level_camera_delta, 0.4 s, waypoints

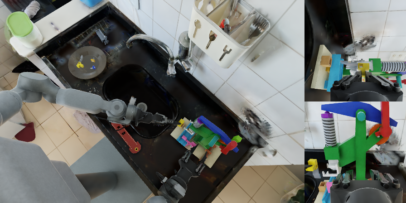R 208 795 74, 62 34 71, 75 0 -66, 44. L 116 796 183, 98 5 -19, 4 -100 -3, 10. Camera 1080, 0 94 34, 100 0 0

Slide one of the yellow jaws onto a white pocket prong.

R500500500499500500501 L510498488497500497490
